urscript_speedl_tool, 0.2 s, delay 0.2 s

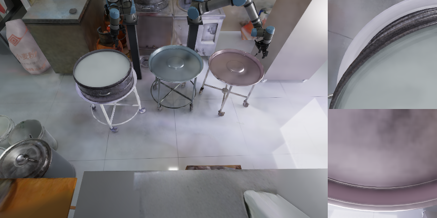R 1055 1267 1594, 14 99 1, -13 0 99, 87. L -446 1072 1490, -17 99 0, 39 6 -92, 88. Camera 1188, 1 82 57, 100 -1 0

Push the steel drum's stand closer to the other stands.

speedl(in_tool([0.000, 0.000, 0.000, 0.00, 0.00, 0.00]), a=5) # right
rq_move(0) # right
speedl(in_tool([-0.240, 0.170, 0.025, -0.21, -0.02, -0.73]), a=5) # left
rq_move(0) # left
